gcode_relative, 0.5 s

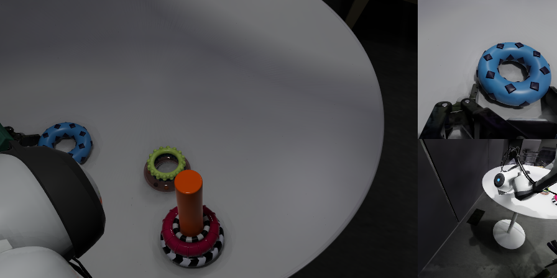R 708 43 7, 29 -77 -57, -93 -36 0, 88. Camera 11 -14 950, 55 -19 -81, -33 -94 0

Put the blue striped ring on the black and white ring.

G91 G1 X2.3 Y-7.1 Z-0.7 A-0.3 B0.2 C-0.3 S74.1
